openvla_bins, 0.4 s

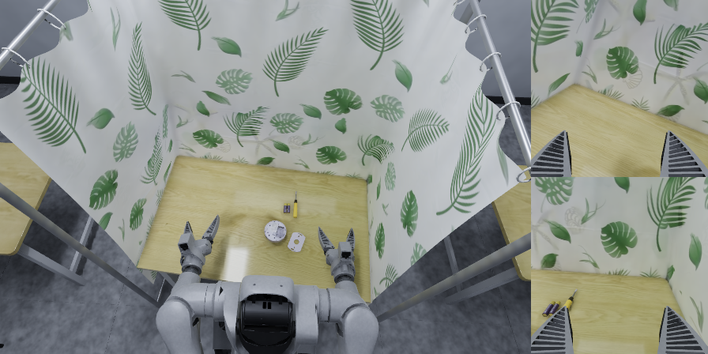R 282 216 1306, 5 -58 82, 100 4 -3, 119. L -252 178 1302, 2 -61 79, 96 -22 -19, 119. Camera 1381, 1 -53 -85

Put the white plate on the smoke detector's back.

128 128 128 128 128 128 252 152 133 135 126 137 159 215
